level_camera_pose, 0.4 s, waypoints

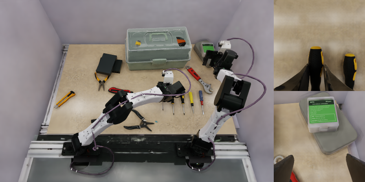R 488 838 692, 9 38 92, 100 0 -10, 92. L 166 927 497, 0 69 73, 100 1 0, 26. Camera 975, 1 88 48, 100 -1 0
R622710423509538592600500490092 L542732374500569573600501500026

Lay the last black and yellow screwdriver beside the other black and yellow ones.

L543738373499568573600500501000
